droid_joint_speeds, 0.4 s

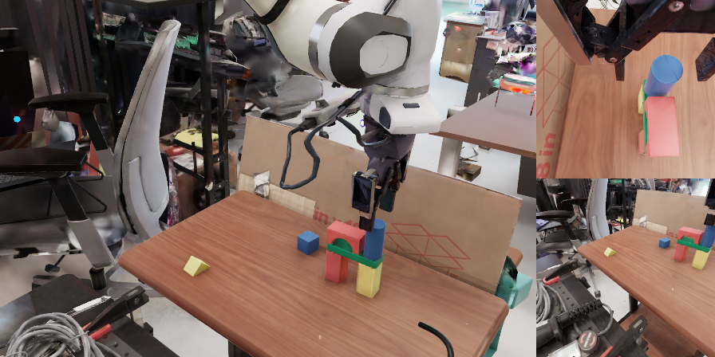R joints 13 33 -23 -103 17 132 66, 645 -84 144, -1 3 -100, -99 -11 1, 68. Camera 52 -398 546, 66 60 -46, 67 -74 0

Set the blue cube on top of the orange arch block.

[0.19, 0.07, 0.01, 0.05, 0.00, 0.03, 0.36, 0.22]
